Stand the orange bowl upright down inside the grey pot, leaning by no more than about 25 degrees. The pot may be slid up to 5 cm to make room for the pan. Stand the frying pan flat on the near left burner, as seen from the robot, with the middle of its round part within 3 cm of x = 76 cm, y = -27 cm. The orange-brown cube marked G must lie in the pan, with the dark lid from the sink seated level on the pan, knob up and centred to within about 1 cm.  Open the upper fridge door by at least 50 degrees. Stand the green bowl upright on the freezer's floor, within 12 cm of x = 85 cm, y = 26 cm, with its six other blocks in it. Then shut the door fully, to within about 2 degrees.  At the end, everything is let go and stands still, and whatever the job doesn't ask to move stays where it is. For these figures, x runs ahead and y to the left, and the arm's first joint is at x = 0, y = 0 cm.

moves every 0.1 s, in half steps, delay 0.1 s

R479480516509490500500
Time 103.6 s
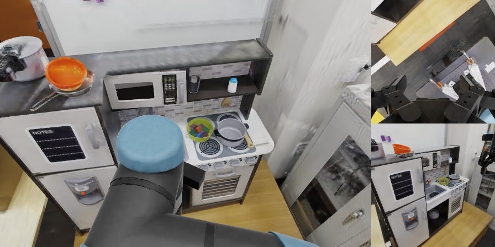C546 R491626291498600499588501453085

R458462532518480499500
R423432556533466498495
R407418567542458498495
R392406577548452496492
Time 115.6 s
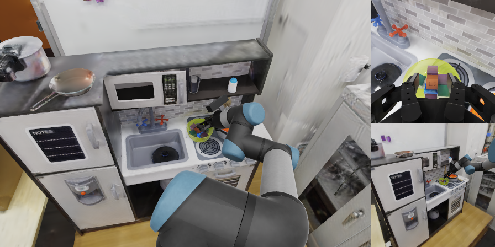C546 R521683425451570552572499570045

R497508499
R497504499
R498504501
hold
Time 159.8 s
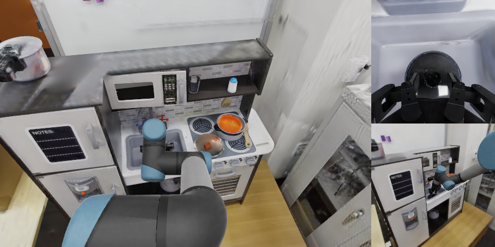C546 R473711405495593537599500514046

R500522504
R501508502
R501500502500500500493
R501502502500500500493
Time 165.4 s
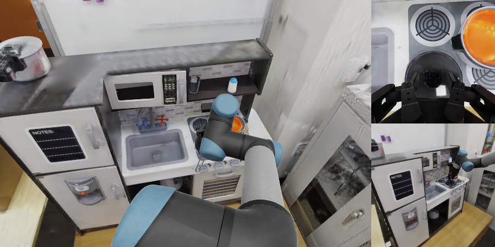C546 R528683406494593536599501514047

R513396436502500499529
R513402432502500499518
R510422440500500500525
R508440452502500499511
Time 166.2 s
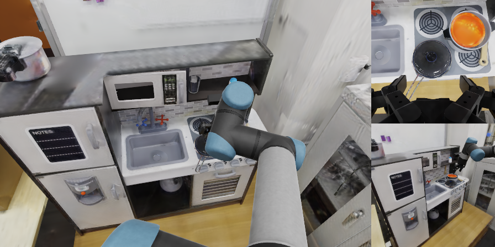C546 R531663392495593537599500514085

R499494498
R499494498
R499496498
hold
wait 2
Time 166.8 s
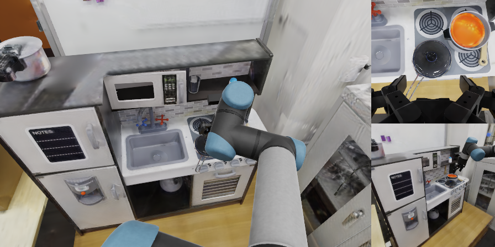C546 R531663392495593537599500514085

hold
hold
hold
hold
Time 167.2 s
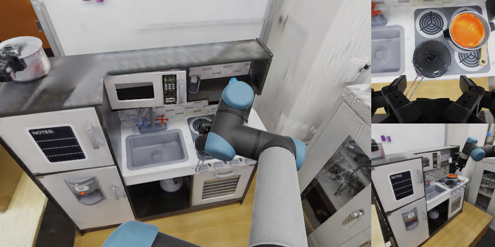C546 R531663392495593537599500514085

hold
hold
hold
hold
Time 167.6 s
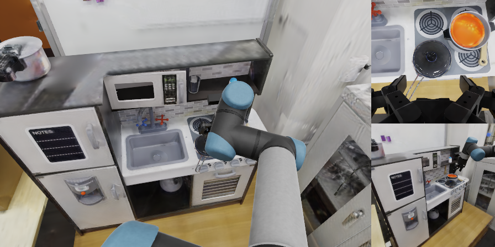C546 R531663392495593537599500514085

hold
hold
hold
hold
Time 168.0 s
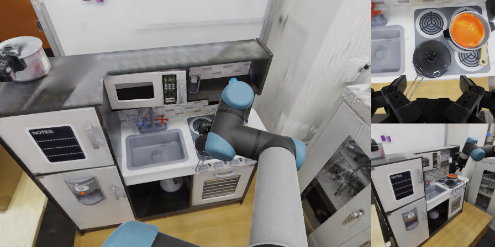C546 R531663392495593537599500514085

done
